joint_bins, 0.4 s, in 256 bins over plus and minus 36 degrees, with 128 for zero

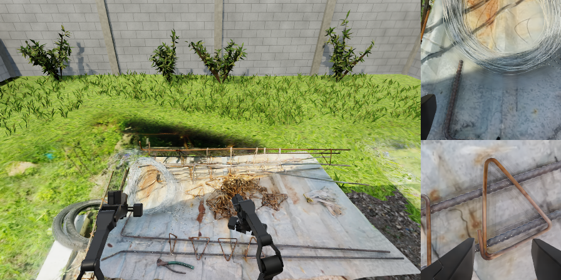R joints 12 84 77 -78 16 36, 268 -304 167, 14 -25 -96, -44 -88 17, 36. L joints 0 71 75 -43 1 1, 361 311 276, 77 -1 -64, -1 -100 0, 86. Camera -446 -78 1193, 84 -3 -54, -4 -100 0

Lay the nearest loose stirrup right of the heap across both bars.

done
